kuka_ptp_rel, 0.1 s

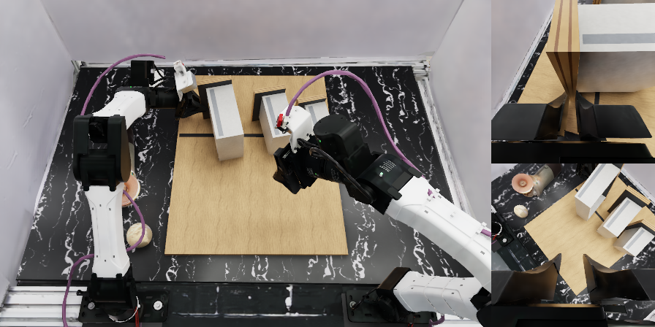R joints 45 66 62 -31 -6 -3, 240 -54 234, 52 64 -57, 78 -63 0, 45. L joints -1 134 101 -16 67 55, 532 150 77, 24 -92 -30, -97 -21 -13, 13. Camera -185 28 953, 51 0 -86, 0 -100 0

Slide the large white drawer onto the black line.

R: GRIP(44.8)
L: PTP_REL {A1 -0.01, A2 -0.03, A3 -0.02, A4 0.10, A5 -0.20, A6 -0.18}
L: GRIP(0.0)
